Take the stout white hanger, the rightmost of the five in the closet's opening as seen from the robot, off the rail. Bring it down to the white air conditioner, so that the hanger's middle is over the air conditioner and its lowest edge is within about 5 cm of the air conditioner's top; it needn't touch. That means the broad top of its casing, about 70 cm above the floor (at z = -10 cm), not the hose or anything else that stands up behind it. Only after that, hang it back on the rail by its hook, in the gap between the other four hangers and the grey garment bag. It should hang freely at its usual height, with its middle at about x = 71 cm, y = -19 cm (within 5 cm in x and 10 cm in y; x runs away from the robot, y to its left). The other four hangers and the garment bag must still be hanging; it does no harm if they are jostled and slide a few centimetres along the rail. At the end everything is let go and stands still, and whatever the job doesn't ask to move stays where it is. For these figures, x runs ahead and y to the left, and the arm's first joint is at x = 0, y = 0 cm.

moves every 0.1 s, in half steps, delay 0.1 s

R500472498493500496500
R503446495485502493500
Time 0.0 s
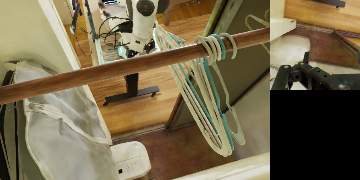C565 R506725404496600504591502542084e484670516

R505402489474502488500
R507368487465504484500
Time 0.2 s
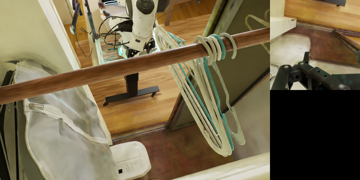C565 R506721403497600500591503542084e484670517

R508346483459506481500
R510338482458506478500
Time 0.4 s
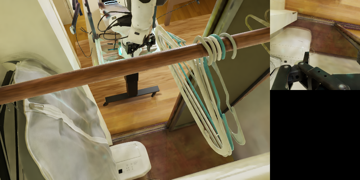C565 R507710401500600491591504542084e483672520

R511340478460506479500
R512342472462506479500
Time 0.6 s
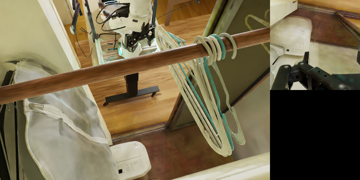C565 R507698400505598480591504540084e482673523

R514344466463506480500
R514344462463506480500
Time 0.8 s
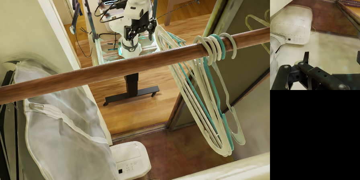C565 R508687398508595470592504539084e482674524

R515344458465506480500
R516344456465506480500
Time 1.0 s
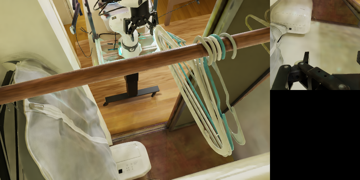C565 R509676396512591461592504538084e482674524

R516344454467504481500
R517344450469504481500
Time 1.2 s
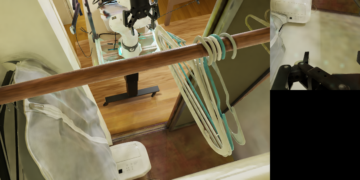C565 R509665394515587453593504537084e482673523

R518344445471504481500
R519342441473504482500
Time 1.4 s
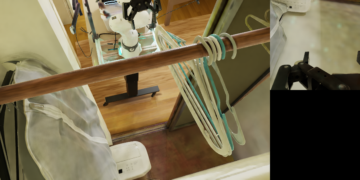C565 R510654392518582446593503535084e483672520

R522346437475504484500
R523348433475502484500
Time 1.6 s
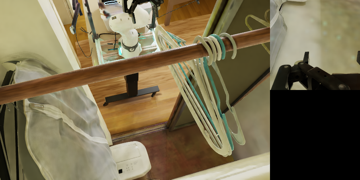C565 R511644388520578440594502534084e483670517

R521370439480502487500
R518392447484502488500
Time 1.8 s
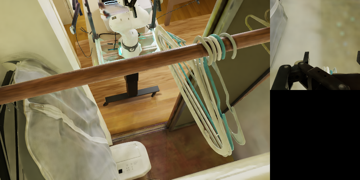C565 R512634385521573436594502534084e484668512

R515428460490500492500
R510454474493500492500
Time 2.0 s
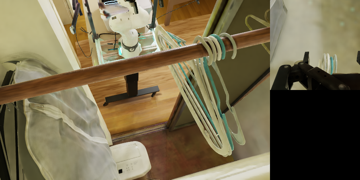C565 R513628382522571433594502533084e485667508

R508474483497500493500
R506482489497500493500
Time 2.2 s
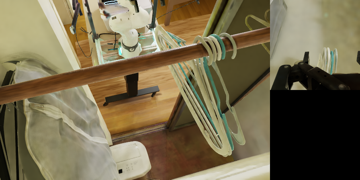C565 R513627381522571433594502533084e486666507

R506486493
R506488493
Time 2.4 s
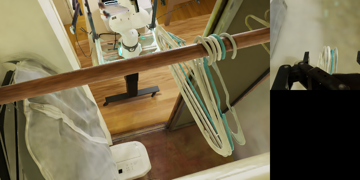C565 R514626380522570433594501533084e486666506

R503490495
R503494495
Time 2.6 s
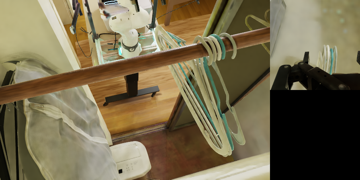C565 R514625380524570432594500533084e486666506

R503496497
hold
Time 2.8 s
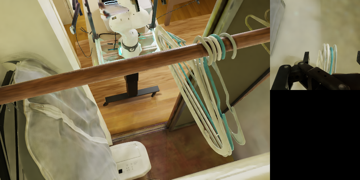C565 R514625380524569432594500533084e486666505

hold
hold
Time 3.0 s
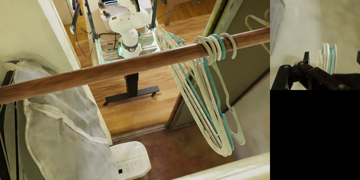C565 R514625380524569432594499533084e486666505

hold
R499492475500500500460
R501484449500500500460
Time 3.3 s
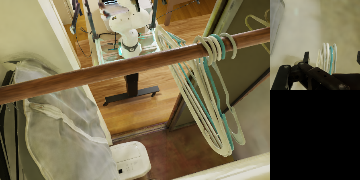C565 R514625379524569432594499533080e486666504

R505482421502500500460
R510482408502500502465
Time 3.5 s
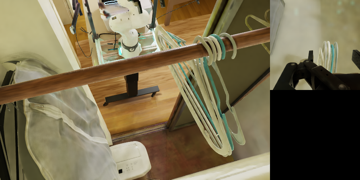C565 R514623376524569432595499533060e486665501

R511486423502500502475
R513488431500498502485
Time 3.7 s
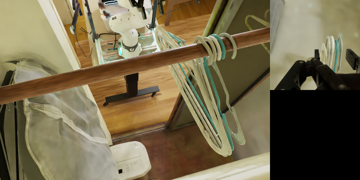C565 R515623369524570432595499532040e488664495

R512488443500498502495
R508488453
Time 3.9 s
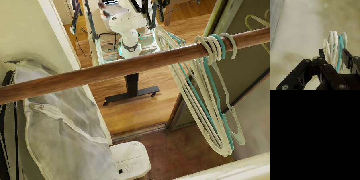C565 R517623364524570432595499532034e489663490

R507490460
R505494466
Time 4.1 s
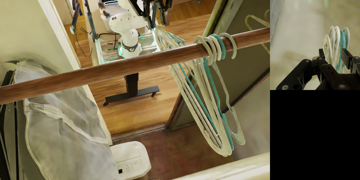C565 R518622361524569432595499532035e490663487

R506496473
R505496479
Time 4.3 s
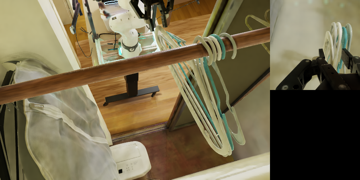C565 R518622358524569432595499532035e491663484

R504496482
R502498482
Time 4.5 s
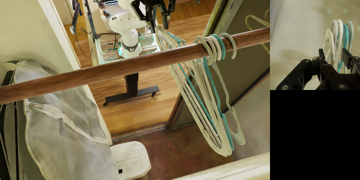C565 R519622357524569432595499532035e491663482

R502498482
R501500484
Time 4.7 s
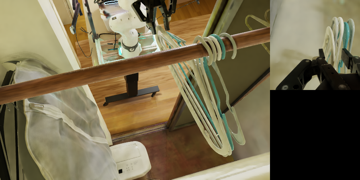C565 R520622355524569432595499532035e491663481

R500500490
R499500496
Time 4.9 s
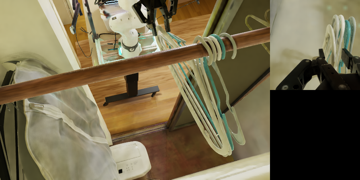C565 R520622354524569432595499532035e492663480

R496500501
R495500503
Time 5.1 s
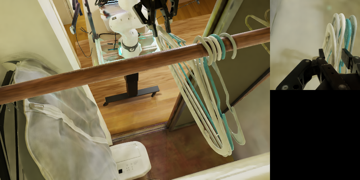C565 R520622353524569432595499532035e492663479

R495500505
R495502505
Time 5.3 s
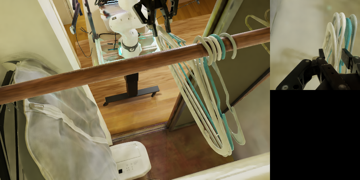C565 R520621353524569431595499532035e492663479

R497504503
R499504504
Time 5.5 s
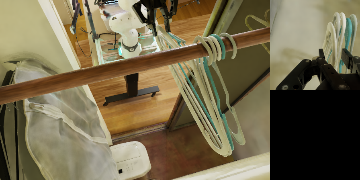C565 R520621354524569432595499532035e492663479

R500504502
hold
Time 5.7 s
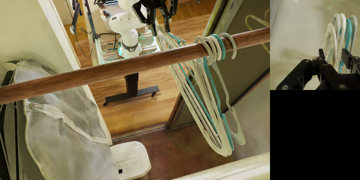C565 R520622354524569432595499533035e492663479

hold
hold
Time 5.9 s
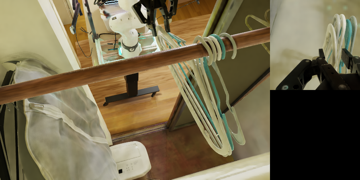C565 R520622354524570432594500533035e492663479

hold
R500500500500500500465
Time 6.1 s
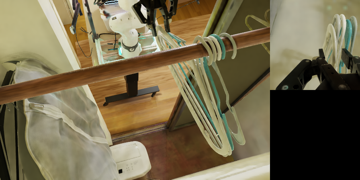C565 R520622354524570432594500533035e492663479

R500500500500500500465
R500500500500500500469
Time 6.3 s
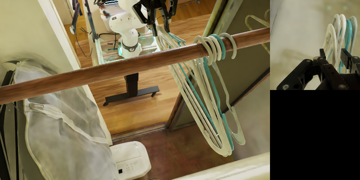C565 R520622354524570432594500533022e492663479

R500500500500500500479
R500500500500500500489
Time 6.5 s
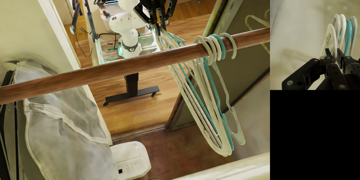C565 R520622354524570432594500533009e492663479

R500500500500500500491
R500500500500500500491
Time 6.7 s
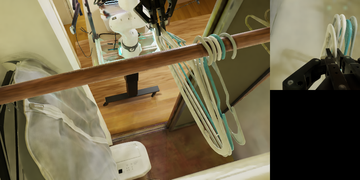C565 R520622354524570432594500533009e492663479

R500500500500500500491
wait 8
R498490500496500499491
R497478497493500496491
R493474496487500495491
R489472495483500494491
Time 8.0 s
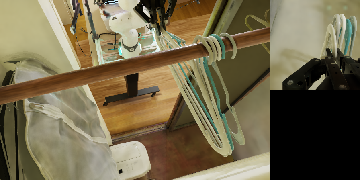C565 R519621354525569432594499533009e492663479

R483476504481502494491
R478486518481502494491
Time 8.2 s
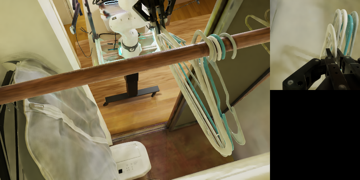C565 R519618353525566429594500533009e491663480

R474498535485502495491
R469506548489504495491
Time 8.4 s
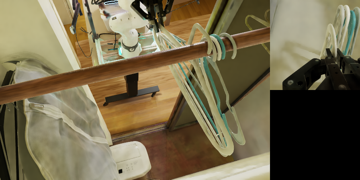C565 R517617354525563427595500532009e490663483

R468514554493504496491
R470520551494504499491
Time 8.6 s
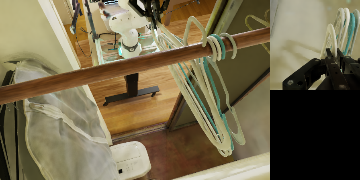C565 R515617357526562426595499532009e489663488

R475522542494504499491
R479520530494504501491
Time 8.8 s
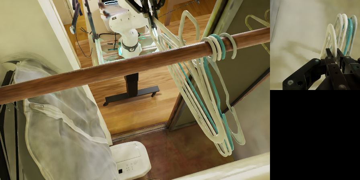C565 R513617361526562426595498532009e488663492

R483520523494504501491
R484520517494504501491
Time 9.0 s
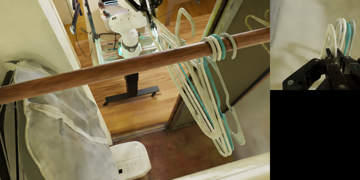C565 R512618363526562426595498532009e487664494

R484518515494504501491
R484518515493504503491
